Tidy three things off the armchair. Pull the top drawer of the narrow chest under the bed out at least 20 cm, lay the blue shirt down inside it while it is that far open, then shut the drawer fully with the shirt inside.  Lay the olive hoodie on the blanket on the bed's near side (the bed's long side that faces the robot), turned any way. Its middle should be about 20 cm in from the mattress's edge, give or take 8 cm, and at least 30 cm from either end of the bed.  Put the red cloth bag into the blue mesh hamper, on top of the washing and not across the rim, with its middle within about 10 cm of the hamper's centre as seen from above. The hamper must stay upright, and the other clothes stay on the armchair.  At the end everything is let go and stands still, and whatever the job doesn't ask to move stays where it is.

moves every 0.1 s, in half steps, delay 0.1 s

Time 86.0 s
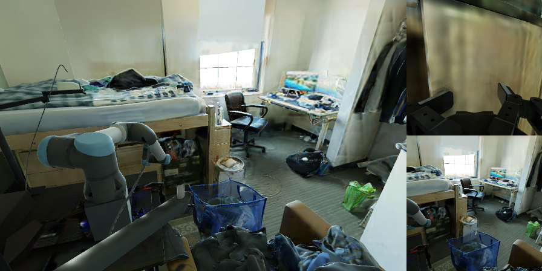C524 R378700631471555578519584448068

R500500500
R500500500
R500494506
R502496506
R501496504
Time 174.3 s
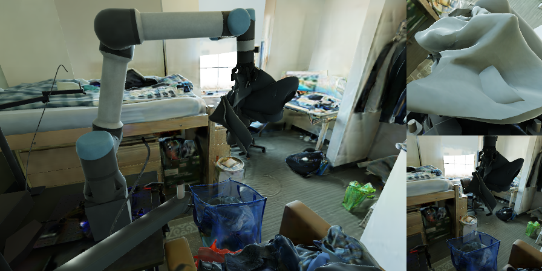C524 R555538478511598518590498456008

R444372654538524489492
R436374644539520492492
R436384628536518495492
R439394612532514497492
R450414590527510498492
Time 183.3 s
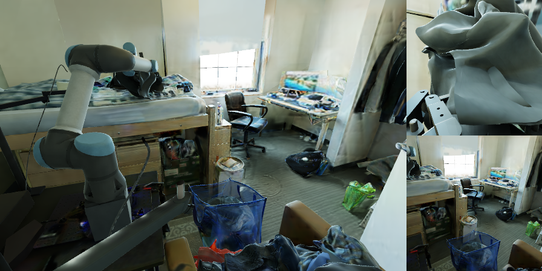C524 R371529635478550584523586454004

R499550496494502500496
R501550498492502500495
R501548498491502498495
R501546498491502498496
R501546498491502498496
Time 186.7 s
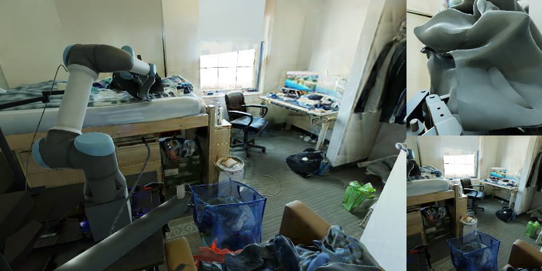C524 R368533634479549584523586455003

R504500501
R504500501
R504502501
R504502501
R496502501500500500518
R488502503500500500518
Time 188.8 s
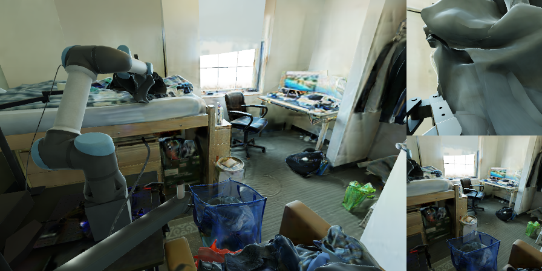C524 R363532635479549584523586455064

R488506502500500500521
R485506500500500500521
R485506500498500501511
R485504500
R486504502
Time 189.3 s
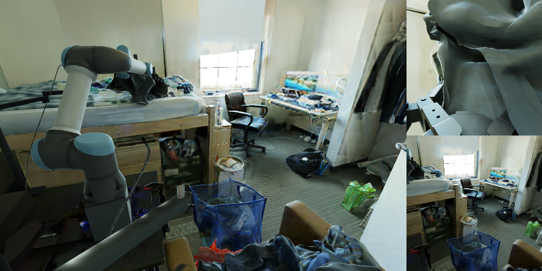C524 R362532635479549584523586455085

R486504502
R486504502
R488506502
R490506501
R492506500
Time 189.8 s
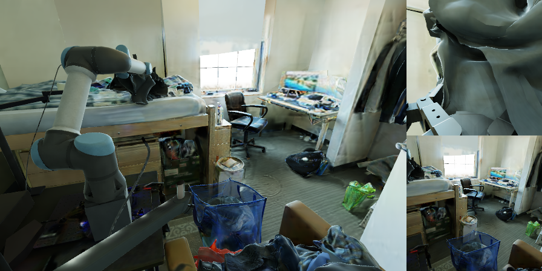C524 R360532635479550584523586455085

R492506500
R494506500
R494506500
R496504499
R498504501
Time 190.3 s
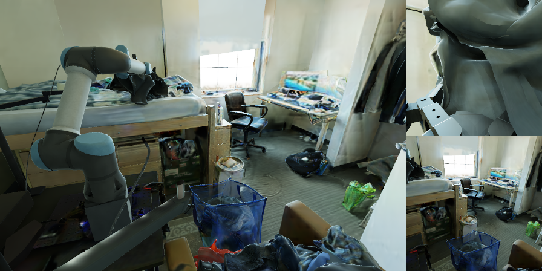C524 R360532635479550584523586455085

hold
hold
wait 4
R494506500
R488514502
R484518501
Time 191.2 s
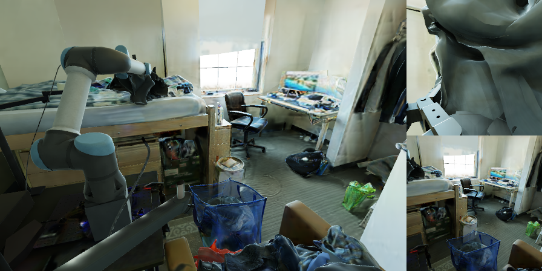C524 R359533635479550584523586455085

R480522502
R478524502
R478524502
R480522502
R482522501
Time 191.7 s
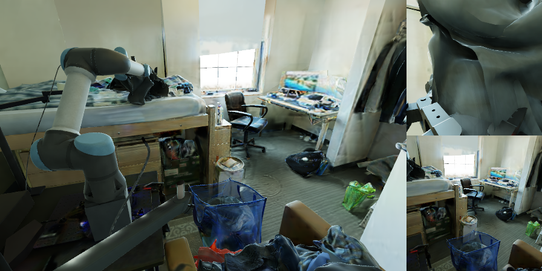C524 R356535636479550584523586455085

R484524501
R486524502
R486526502
R488526502
R488526502
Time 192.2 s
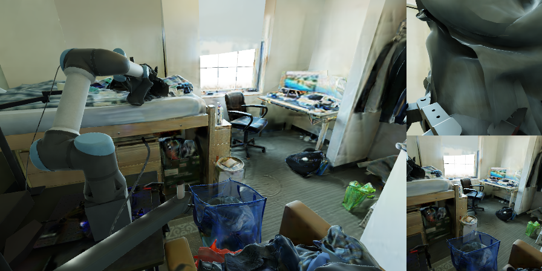C524 R354536636479549585523587456085

R490522501
R492522500
R494522502
R494520502
R494522502
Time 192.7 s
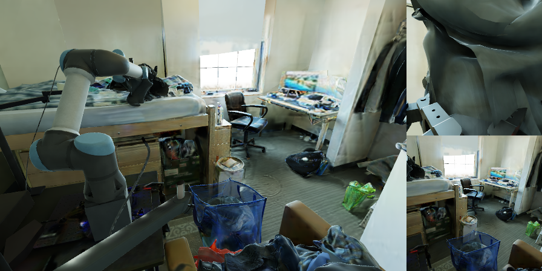C524 R353538636479549585523587456085

R494522502
R494522502
R494522502
R496522501
R496520501
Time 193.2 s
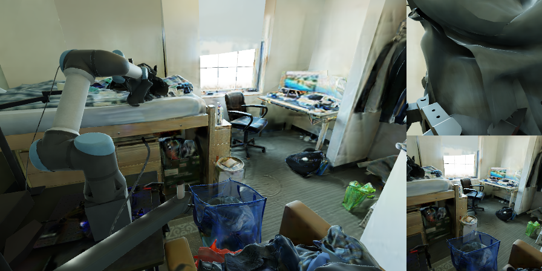C524 R351539636479549585523587456085

R496520501
R496520501
R496522501
R496520501
R496520501
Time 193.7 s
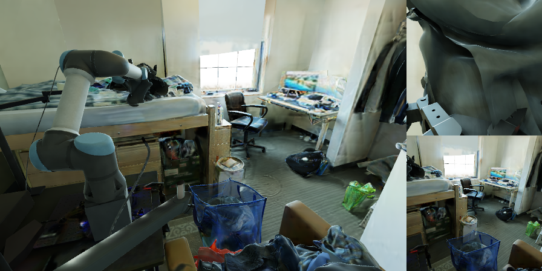C524 R351540636479549585523587456085

R498518501
R498518501
R500518500
R500518500
R500518500
R500518500
R500518500
R501518502
R501516502
R501516502
R500516500
R500516500
R506506498
R509494495
R509492495
R514480492
R516470489
R516470489
R515464481
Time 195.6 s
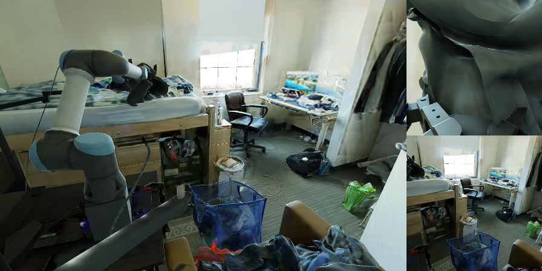C524 R351540636479550584523586454085

R515460475
R513462475
R514458471
R514456469
R512460471
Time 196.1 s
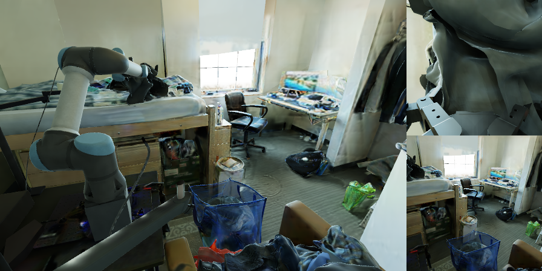C524 R353537633479551584523586454085

R514458469
R515456466
R512458471
R510464476
R506468484
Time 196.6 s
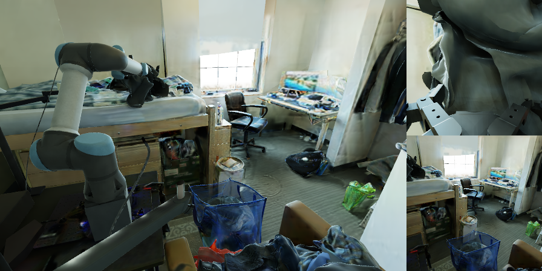C524 R355534630479551583523586454085

R503474489
R502476491
R502478493
R502480493
R503482495
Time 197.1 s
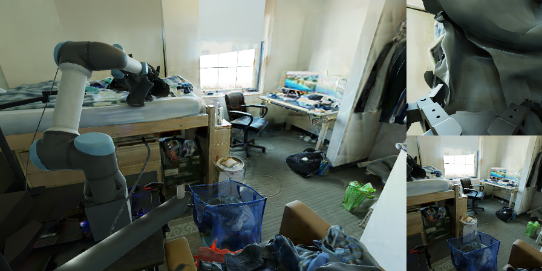C524 R355532628479551584523586454085

R501486496
R501490498
R500496500
hold
hold
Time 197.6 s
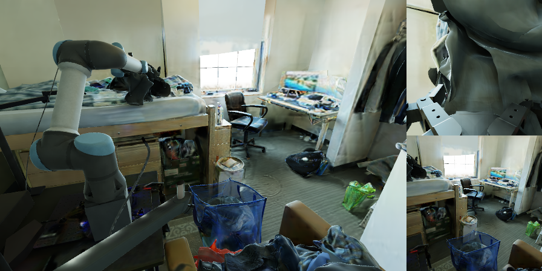C524 R356529628479550584523586455085

R501504502
R499504502
R499504502
R501504502
R501504502
R500504500
R500504500
R499508502500500500479
R499510502500500500479
R499512502500500500479
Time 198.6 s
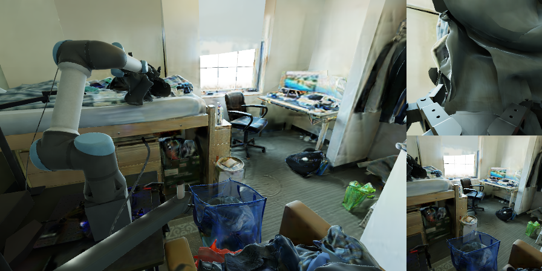C524 R356529628479550584523586455085

R501512502
R501514502500500500489
R501514502
R501514502
R501514502500500500478
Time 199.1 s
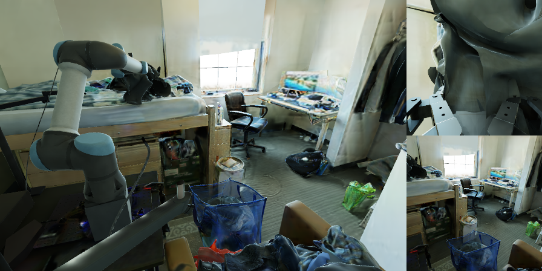C524 R356530628479549584523587455064

R501514502498500501479
R501514502498500501479
R501516502
R501516502498500499489
R501514502
